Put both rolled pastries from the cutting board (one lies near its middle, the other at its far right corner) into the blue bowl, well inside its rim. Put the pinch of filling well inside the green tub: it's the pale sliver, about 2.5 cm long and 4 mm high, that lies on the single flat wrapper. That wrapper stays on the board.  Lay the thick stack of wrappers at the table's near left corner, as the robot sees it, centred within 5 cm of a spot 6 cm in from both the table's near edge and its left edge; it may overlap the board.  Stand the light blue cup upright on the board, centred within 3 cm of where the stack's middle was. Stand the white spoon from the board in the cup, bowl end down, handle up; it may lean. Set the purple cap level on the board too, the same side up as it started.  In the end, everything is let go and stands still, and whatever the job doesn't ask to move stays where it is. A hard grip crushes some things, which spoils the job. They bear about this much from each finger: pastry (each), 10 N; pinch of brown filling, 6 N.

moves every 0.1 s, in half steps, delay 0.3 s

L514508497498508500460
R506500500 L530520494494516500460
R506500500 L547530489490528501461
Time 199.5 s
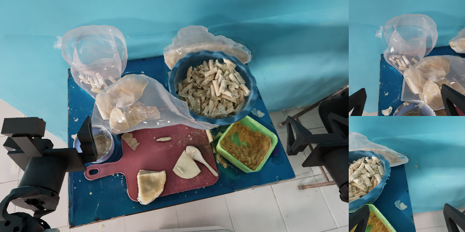C566 R576601296493536593600500508090e581590137 L449599291493534594600502507089e465591132

L559538484488534503481
L561540482488536505500
L559544482488536505500
L559542482490536507500
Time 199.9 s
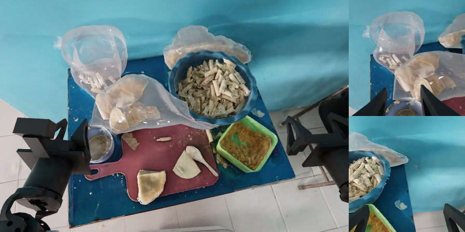C566 R576601296493536593600500508090e581590137 L457601290508537593600503491035e458590131

L557542483490536507500
L557542485492536508500
L555538489491536510500
L552540495493536510500
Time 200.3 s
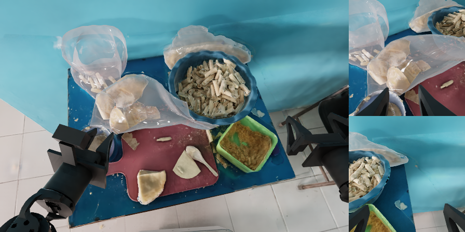C566 R576601296493536593600500508090e581590137 L470609286529544585594505465035e445588132

L552542501493536510500
L546548509493534512500
L539546512495532510500
L521530513498520506500
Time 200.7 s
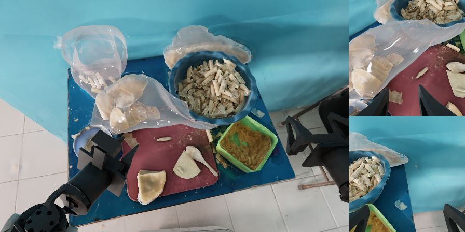C566 R576601296493536593600500508090e581590137 L482617284547550573581508442035e434588138

L513526515500516506500
L515528511498518506500
L520532507496518506500
L509524513500512506500
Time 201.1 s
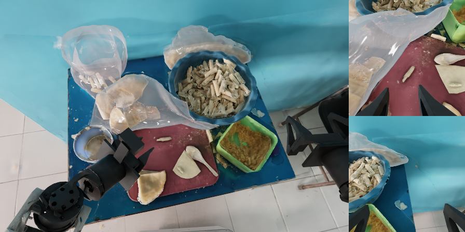C566 R576601296493536593600500508090e581590137 L488622286556554563570511430035e426588148

L505516510500508504500
L506516504498508502500
L508518504498508502500
L506518506498508504500
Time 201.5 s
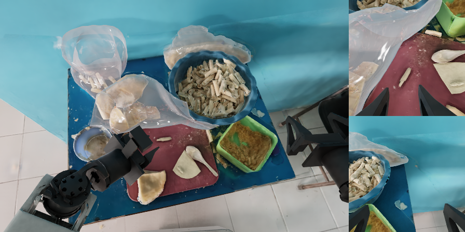C566 R576601296493536593600500508090e581590137 L491627288560556557562512423035e424589154

L506516506498508504500
L506516506500508502500
L504512504
L502510500
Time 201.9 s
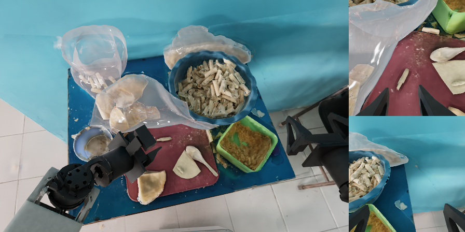C566 R576601296493536593600500508090e581590137 L493629289562558553558512419035e423589157

L500508498
L500506496
L500506496
L500506498
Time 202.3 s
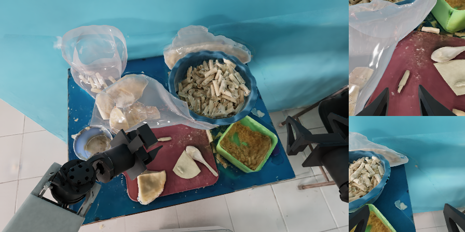C566 R576601296493536593600500508090e581590137 L494630290563558552556513418035e422589159

L500504498
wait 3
L504504504
L506508506
L508508508
L508508508
L507508510500502500500
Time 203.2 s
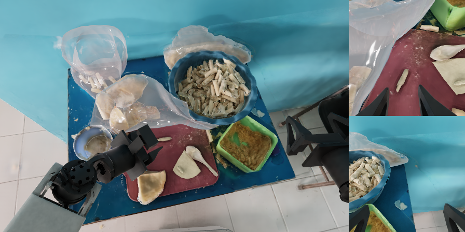C566 R576601296493536593600500508090e581590137 L494631290563558552556513418035e422589160

L510506509
L509506511
L509506511
L510508509
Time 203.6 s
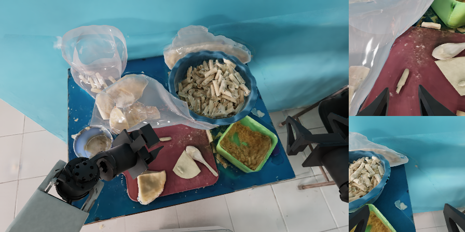C566 R576601296493536593600500508090e581590137 L494634291563559551555513417035e423590162

L510506509
L509508511
L510506509
L509506511
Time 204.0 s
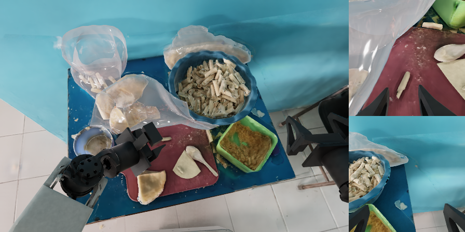C566 R576601296493536593600500508090e581590137 L495635292563559551555512417035e424591163

L509508511
L508508508
L508506508
L508508508
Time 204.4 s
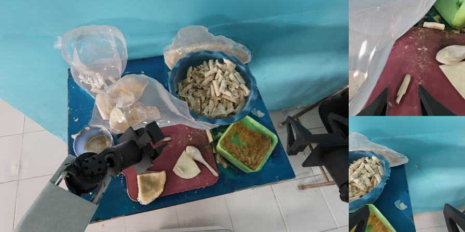C566 R576601296493536593600500508090e581590137 L497637294563559550554512417035e425591165

L508510506
L506508504
L504506502
L502506502
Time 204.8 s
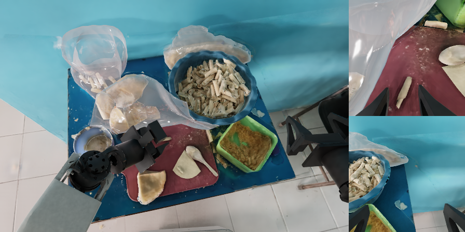C566 R576601296493536593600500508090e581590137 L498639295563559550554512417035e426592166

L502506502
L502506500
L502506500
L500506500
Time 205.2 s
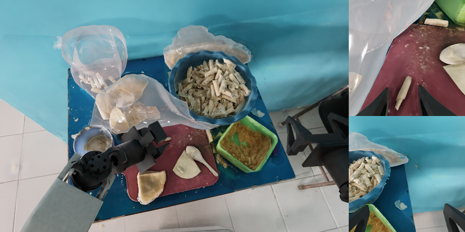C566 R576601296493536593600500508090e581590137 L498640295564559550554512417035e427592166

L500508500
L500508500
L502506500
L502506498
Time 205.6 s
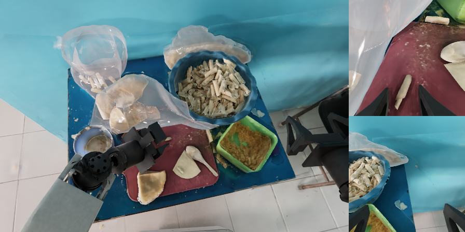C566 R576601296493536593600500508090e581590137 L497641295564559550554512417035e427592166

L502508498
L500508498
L500508498
L500510498
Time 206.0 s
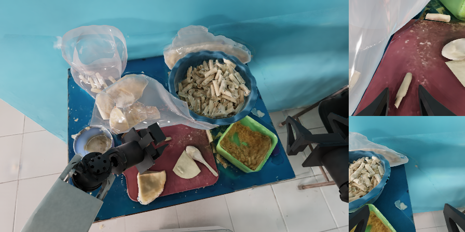C566 R576601296493536593600500508090e581590137 L497642295564559550554512417035e427592166

L498512498
L498512498
L500500500500500500500
hold
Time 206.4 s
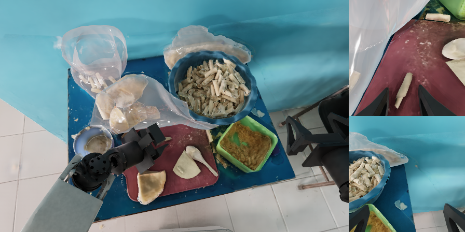C566 R576601296493536593600500508090e581590137 L497643295564557551554513417035e427592166

hold
hold
L500504498500500500475
L500504498500500500475
L500502498500500500487
